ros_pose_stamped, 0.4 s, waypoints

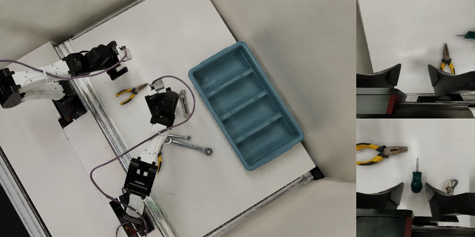R 350 72 28, 9 67 -74, 99 -16 -3, 66. L 283 302 99, 69 1 -73, -13 -98 -14, 85. Camera 294 -176 1340, 6 10 -99, 85 -52 0
right_pose: {position: {x: 0.3500, y: 0.0717, z: 0.0285}, orientation: {x: -0.714, y: -0.598, z: -0.269, w: 0.245}}
right_gripper: {position: 0.0660}
left_pose: {position: {x: 0.2835, y: 0.3021, z: 0.0988}, orientation: {x: -0.925, y: 0.085, z: -0.368, w: 0.039}}
left_gripper: {position: 0.0850}

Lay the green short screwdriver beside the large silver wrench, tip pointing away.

right_pose: {position: {x: 0.3575, y: 0.0757, z: 0.0174}, orientation: {x: -0.720, y: -0.587, z: -0.284, w: 0.238}}
right_gripper: {position: 0.0648}
left_pose: {position: {x: 0.2836, y: 0.3021, z: 0.0989}, orientation: {x: -0.925, y: 0.085, z: -0.368, w: 0.039}}
